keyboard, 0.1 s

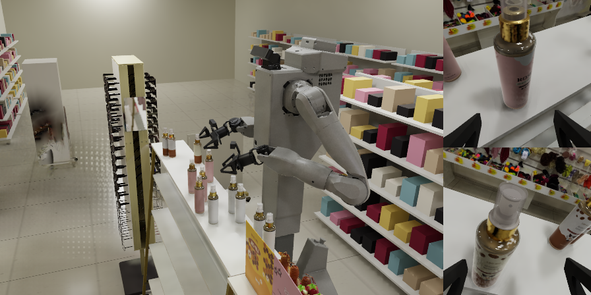R -106 713 2035, -87 36 -34, -45 -30 85, 89. L 10 745 1759, -90 40 15, 16 -1 99, 67. Camera 822, 0 34 94, 100 0 0

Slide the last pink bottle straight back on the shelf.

-
